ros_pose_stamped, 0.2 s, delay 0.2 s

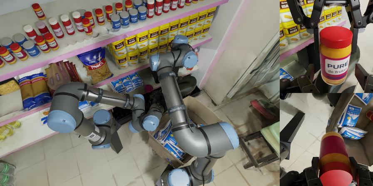R 372 51 743, -32 -10 -94, 28 -96 1, 51. L 349 45 711, 89 25 -38, 27 -96 0, 68. Camera -184 -175 1634, 40 32 -86, 63 -78 0
right_pose: {position: {x: 0.3724, y: 0.0514, z: 0.7429}, orientation: {x: 0.975, y: 0.140, z: -0.171, w: 0.029}}
right_gripper: {position: 0.0509}
left_pose: {position: {x: 0.3486, y: 0.0454, z: 0.7114}, orientation: {x: -0.822, y: -0.116, z: -0.552, w: 0.075}}
left_gripper: {position: 0.0682}

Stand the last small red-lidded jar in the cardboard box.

right_pose: {position: {x: 0.3827, y: 0.0150, z: 0.7176}, orientation: {x: 0.977, y: 0.123, z: -0.171, w: 0.025}}
right_gripper: {position: 0.0106}
left_pose: {position: {x: 0.2917, y: 0.1091, z: 0.7457}, orientation: {x: -0.812, y: -0.175, z: -0.545, w: 0.114}}
left_gripper: {position: 0.0687}
